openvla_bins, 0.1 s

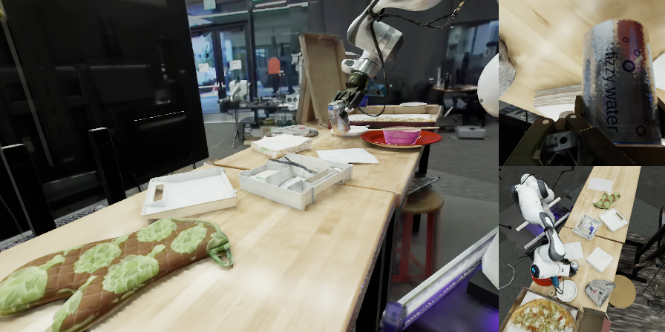R 334 -196 1008, -52 85 10, 27 28 -92, 66. Camera 276, -9 -94 -32

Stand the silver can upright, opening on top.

129 134 130 126 127 136 189
